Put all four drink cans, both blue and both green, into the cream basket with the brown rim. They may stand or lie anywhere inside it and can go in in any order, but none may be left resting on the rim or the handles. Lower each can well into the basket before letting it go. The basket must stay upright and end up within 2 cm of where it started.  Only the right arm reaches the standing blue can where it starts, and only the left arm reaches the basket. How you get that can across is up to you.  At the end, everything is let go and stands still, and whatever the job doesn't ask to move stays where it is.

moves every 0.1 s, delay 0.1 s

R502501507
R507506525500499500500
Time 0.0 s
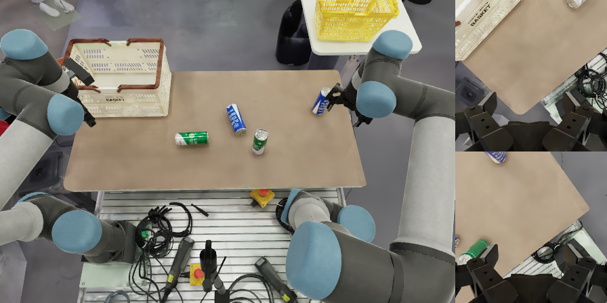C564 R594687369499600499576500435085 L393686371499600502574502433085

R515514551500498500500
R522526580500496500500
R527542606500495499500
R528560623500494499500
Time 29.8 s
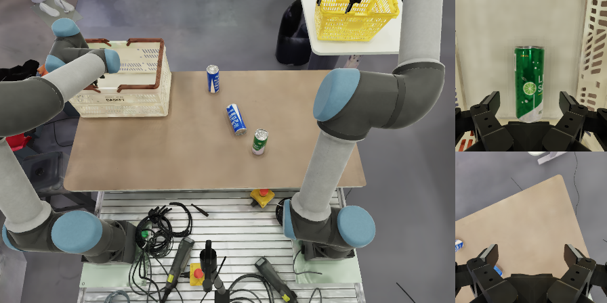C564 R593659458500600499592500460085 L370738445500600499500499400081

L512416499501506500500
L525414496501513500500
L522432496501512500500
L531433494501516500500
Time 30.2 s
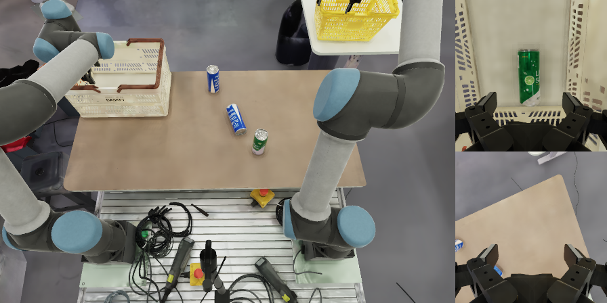C564 R593659458500600499592500460085 L374718444500600500494500400085

L542439491501519500500
L554439488501522500500
L565440486501525500500
L553453489501520500500
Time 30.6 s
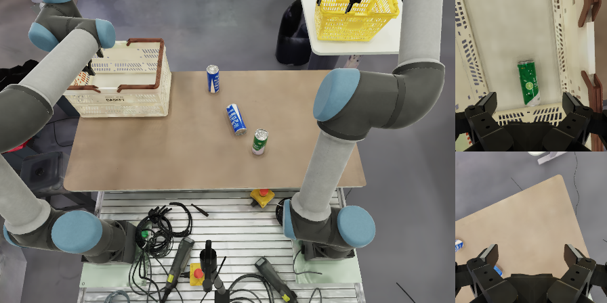C564 R593659458500600499592500460085 L384705442500600500478500402085

L556455488501521500500
L559455487501521500500
L566452485500524500500
L572449484500525500500
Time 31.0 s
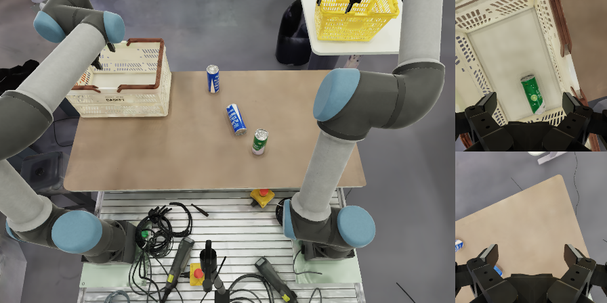C564 R593659458500600499592500460085 L398695439500600500461500408085

L557458487501520500500
L559457486501521500500
L558458486501520500500
L561456486501521500500
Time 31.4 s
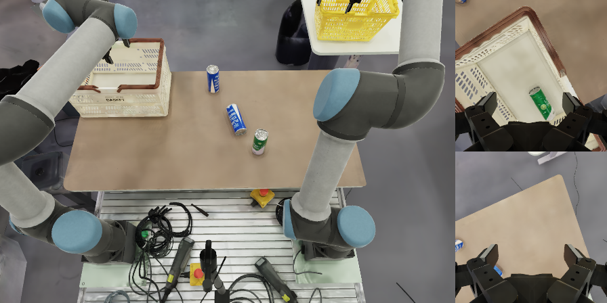C564 R593659458500600499592500460085 L413686436500600499445499416085

L547464489501517500500
L533473492501512500500
L519482495501507500500
L509488497501504500500
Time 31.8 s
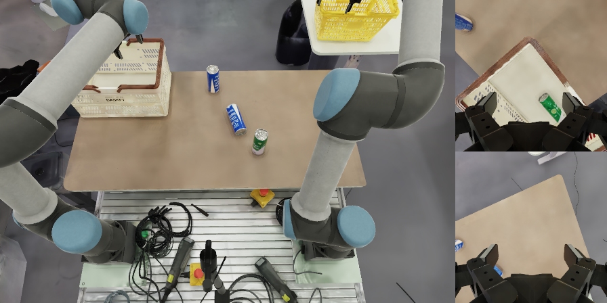C564 R593659458500600499592500460085 L423679434500600499435499424085

L504491498
L502493499
L501494499
L500496499
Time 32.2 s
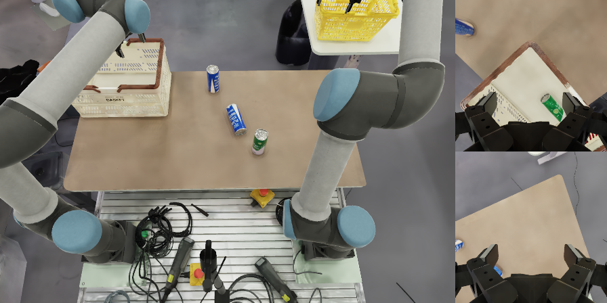C564 R593659458500600499592500460085 L424677433500600500433500425085

L500498500
hold
hold
hold
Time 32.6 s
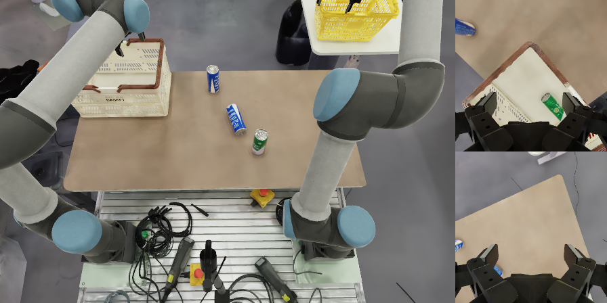C564 R593659458500600499592500460085 L425676433500600501433500426085

hold
L513510503500502500500
L548532509500507500500
L598566511499516500500
L592563509499515500500
L635594501499522500500
L606576497499518500500
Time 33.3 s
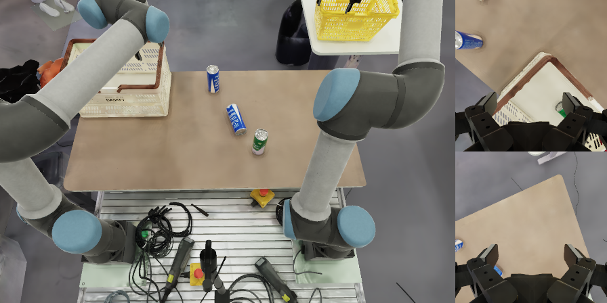C564 R593659458500600499592500460085 L441686436500600501427501432085

L580560495499514500500
L610583480499519501500
L587567481499515501500
L625598461499522501500
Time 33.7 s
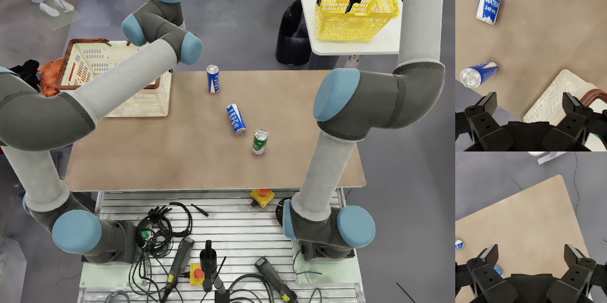C564 R593659458500600499592500460085 L469705434501600501417501445085

L599580466499518501500
L574563472499514501500
L588577456499517501500
L594586445499519501500
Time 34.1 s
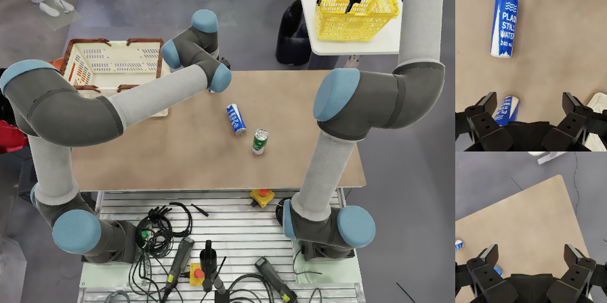C564 R593659458500600499592500460085 L492722427500600500410501457085

L579574451499516501500
L567566454499514500500
L542545468499509500500
L524530479499506500500
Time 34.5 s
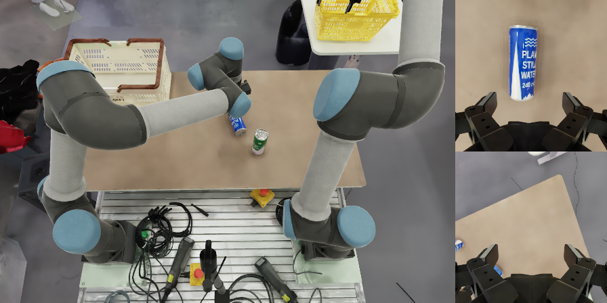C564 R593659458500600499592500460085 L511738415500600500405501469085

L512519488499503501500
L505512493
L502509495
L500507497
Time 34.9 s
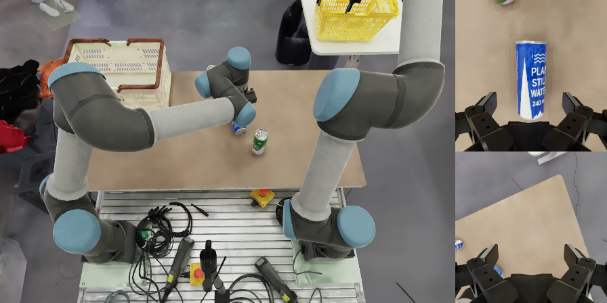C564 R593659458500600499592500460085 L514742413500600500404500472085

L500505498
L499504499
L499502499
hold
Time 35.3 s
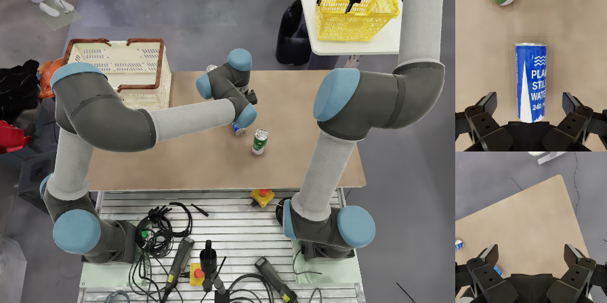C564 R593659458500600499592500460085 L514743412500600500404500472085

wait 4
L500504499
L500509497
L500514496
L500518496
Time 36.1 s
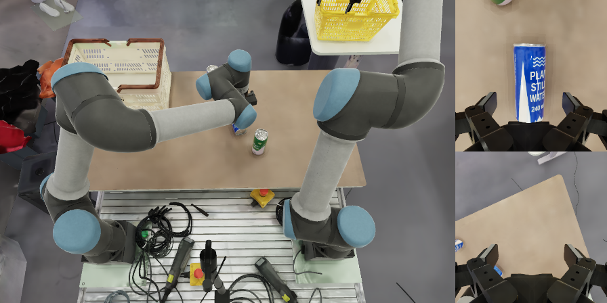C564 R593659458500600499592500460085 L514744412499600499404499472085

L500521497501500499500
L500523498
L501523498
L501524499
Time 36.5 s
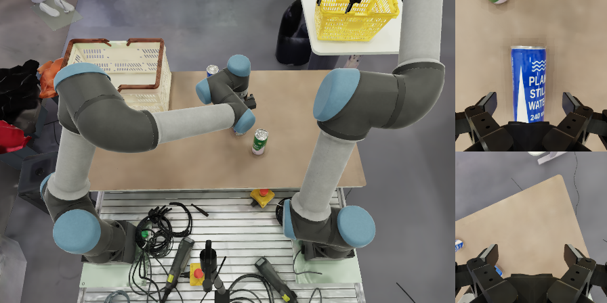C564 R593659458500600499592500460085 L514749411500600500404500472085

L501523500
L501523500
L500520500
L500518500
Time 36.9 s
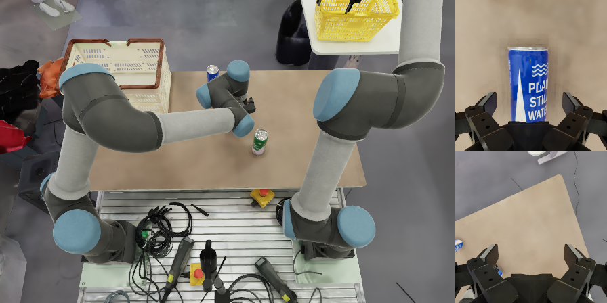C564 R593659458500600499592500460085 L514755411500600500404500472085

L500513501
L501509501
L501505501
L501503501
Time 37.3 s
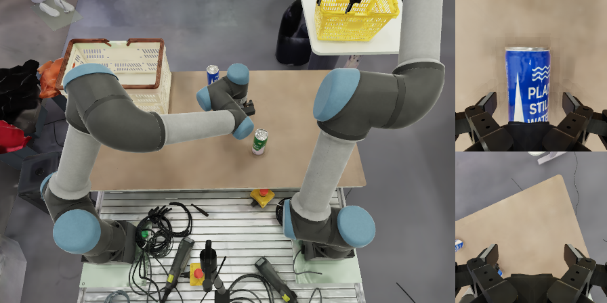C564 R593659458500600499592500460085 L514757411500600500404500472085

L500502501500500500460
L500501501500500500460
L500501501500500500460
hold
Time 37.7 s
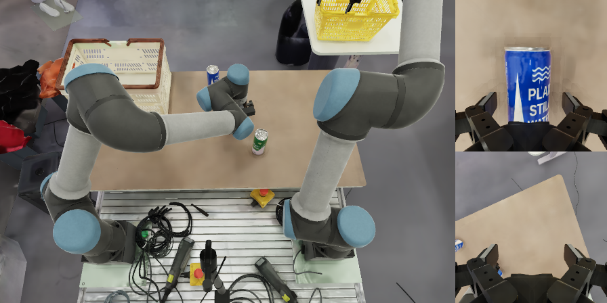C564 R593659458500600499592500460085 L514758411500600500404500472070

L501500501500500500460
L501499501500500500460
L500483500500499500460
L500467500500498500460
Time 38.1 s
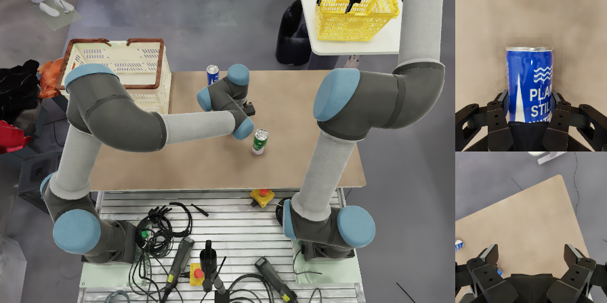C564 R593659458500600499592500460085 L514758411500600500404500472050

L498444500500492500460
L496425501501486500490
L488413502501481499490
L488429502501484499490
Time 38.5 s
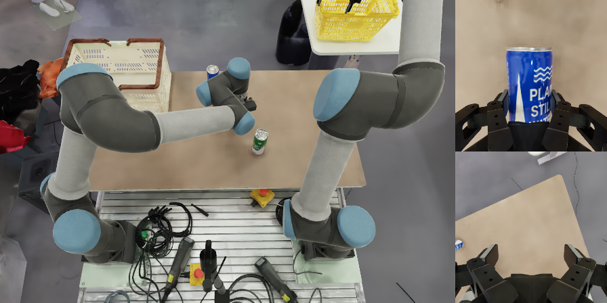C564 R593659458500600499592500460085 L513746411499600500406499465050

L481427503501482499490
L468430505501481499490
L456428506500478499490
L442431508500476499490
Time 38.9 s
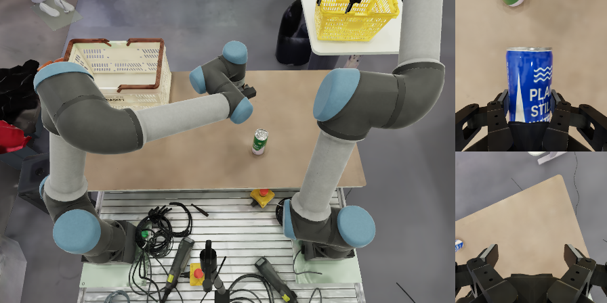C564 R593659458500600499592500460085 L508730412499600500413499451050

L451446507500481499490
L444451507500481499490
L438453507500480499490
L430451507500478500490
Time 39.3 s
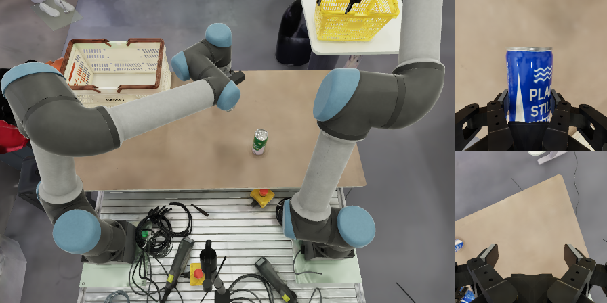C564 R593659458500600499592500460085 L495717414500600500423500437050

L424449508500476500490
L440460506500481500490
L438459506500481500490
L435458506501480499490
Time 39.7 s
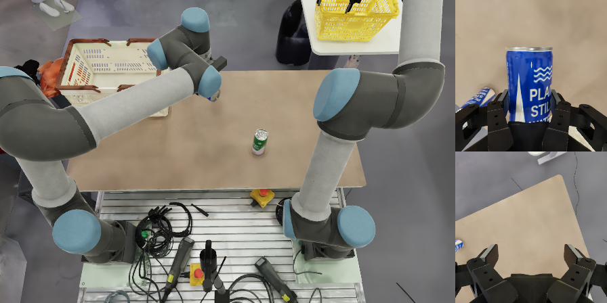C564 R593659458500600499592500460085 L479706416500600500435500424050

L429454507501478499490
L423450508501476499490
L439461506500481500490
L437460506500481500490
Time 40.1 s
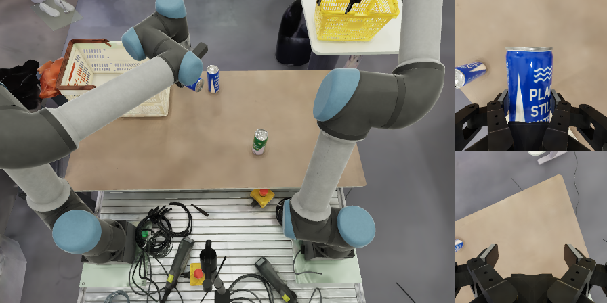C564 R593659458500600499592500460085 L463696419500600500450500414050

L435457507500480500490
L429453508500478500490
L423448509501476499490
L440458506501481499490
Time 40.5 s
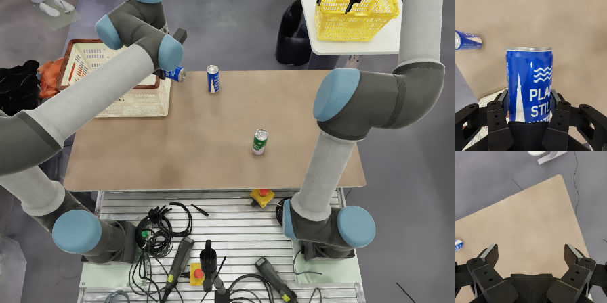C564 R593659458500600499592500460085 L447687421500600499465499406050

L438457506501481499490
L436456507501480499490
L430452508501478499490
L427450508501477500490
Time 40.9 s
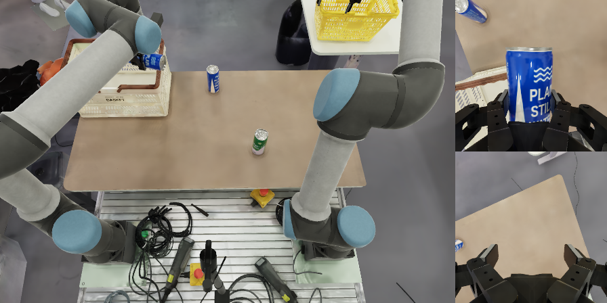C564 R593659458500600499592500460085 L432678423500600500481500402050

L427449508500477500490
L444460505500483500490
L462472503500489499490
L478482501501494499490
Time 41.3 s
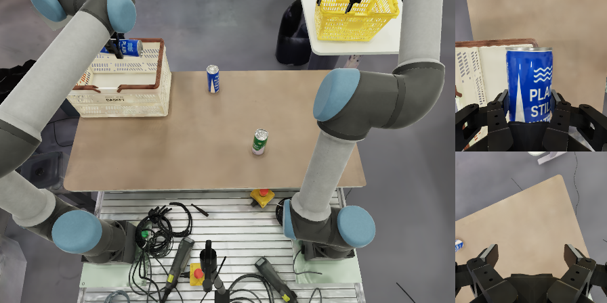C564 R593659458500600499592500460085 L416668425500600500497500400050

L489490500501497499490
L495494499
L498495498
L499495498
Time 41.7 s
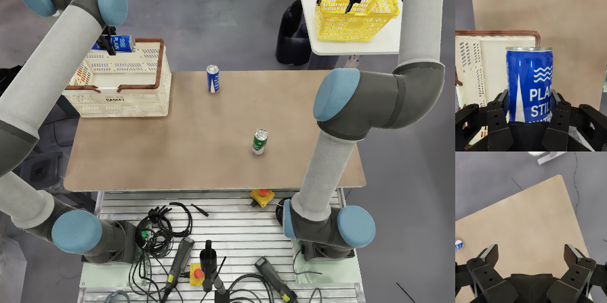C564 R593659458500600499592500460085 L413666425500600500500500400050

L500496498
L501498499
hold
hold
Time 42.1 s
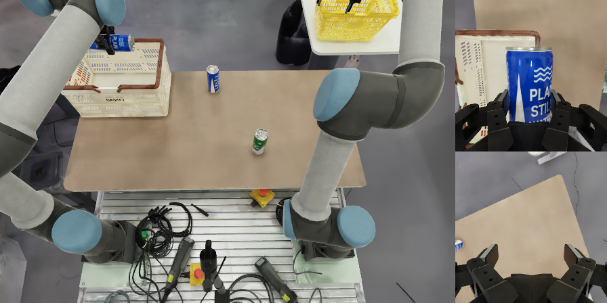C564 R593659458500600499592500460085 L413665425501600501500501400050

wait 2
L501508504
L503526515
L505554529
L506588544
L505621553
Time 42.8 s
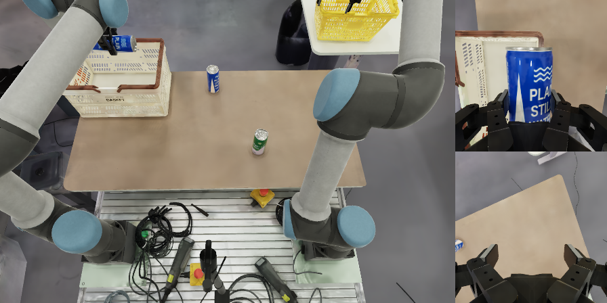C564 R593659458500600499592500460085 L414672429501600501500501400050

L503604543
L499623542
L495638537
L494614527
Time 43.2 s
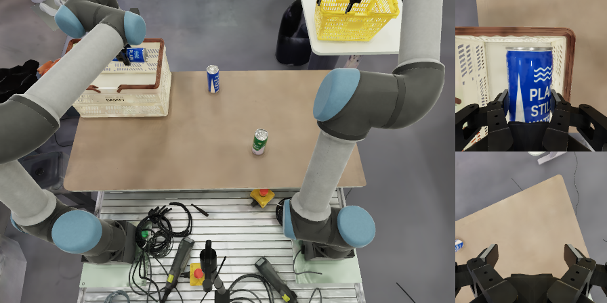C564 R593659458500600499592500460085 L416695440501600501500501400050

L490627522
L487630513
L488604508
L486604502
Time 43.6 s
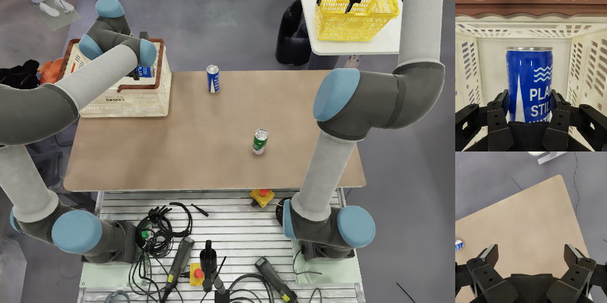C564 R593659458500600499592500460085 L414724446501600501500501400050

L485593497498500501490
L487578495
L489556495
L492537495
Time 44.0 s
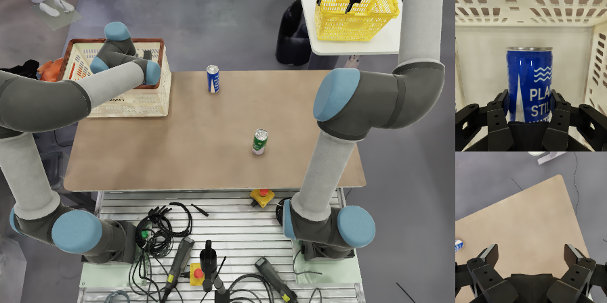C564 R593659458500600499592500460085 L412746447501600501500501400050

L494522496
L496513497
L497509497
L497507498
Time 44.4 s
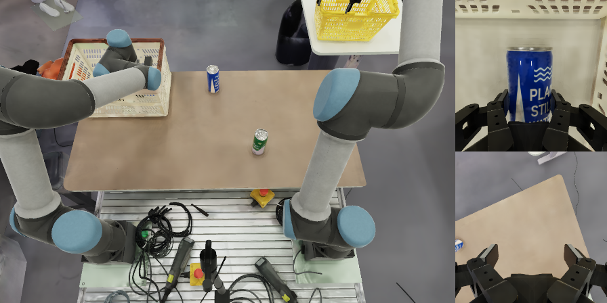C564 R593659458500600499592500460085 L411752446501600500500500400050

L497506498
L498504498
L499502499
hold
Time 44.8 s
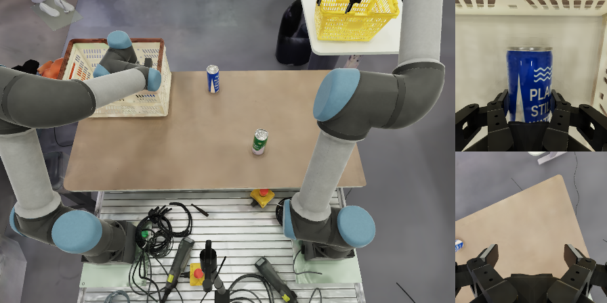C564 R593659458500600499592500460085 L410753446500600500500500400050

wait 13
L500501501
L500504500
L500506500
L500508500
L500508499501500500527
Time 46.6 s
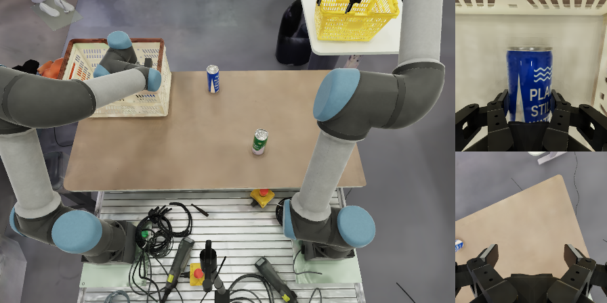C564 R593659458500600499592500460085 L410753446500600500500500400050

L499508499500500500527
L499508498500500500527
L499507498500500500527
L499493497499500500522
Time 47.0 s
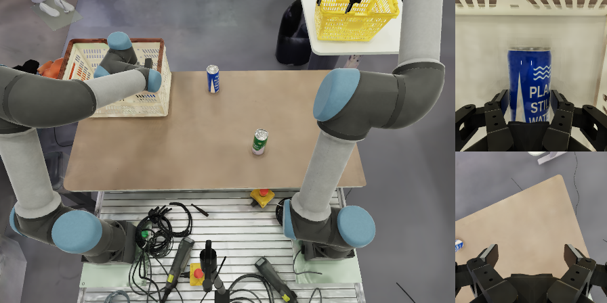C564 R593659458500600499592500460085 L410754446501600501500501400070

L499479497499500500507
L499457497
L499438498
L499424499500500500508
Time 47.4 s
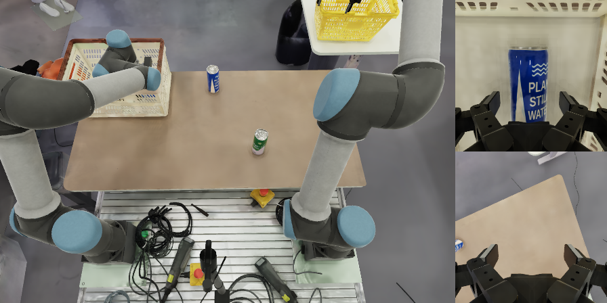C564 R593659458500600499592500460085 L410748446500600500500500400077

L499417499500500500508
L501413499500498500508
L504411500500496500508
L512412501500490500500
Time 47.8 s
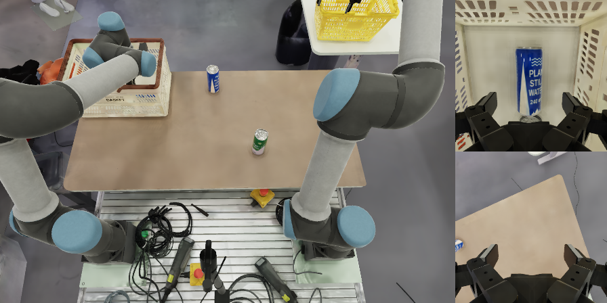C564 R593659458500600499592500460085 L410729446500600500501500400085

L519413502500485500500
L532419504500480500500
L542424506500477500500
L553432507500476500500
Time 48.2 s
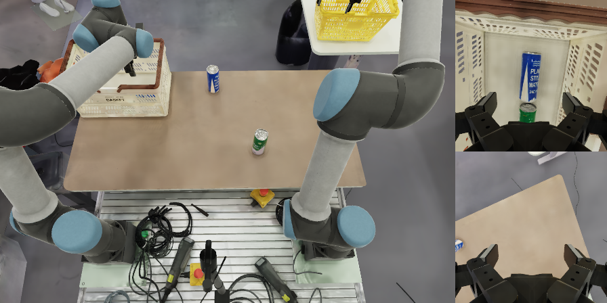C564 R593659458500600499592500460085 L416709447500600500514500401085

L562439509500475500500
L564446509500476500500
L565453509500477500500
L549467507500483500500
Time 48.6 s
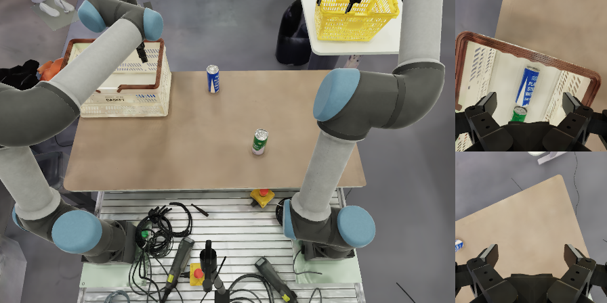C564 R593659458500600499592500460085 L430694449501600500534500406085

L533479504500489500500
L519489502500494500500
L509496501500497501500
L504499501
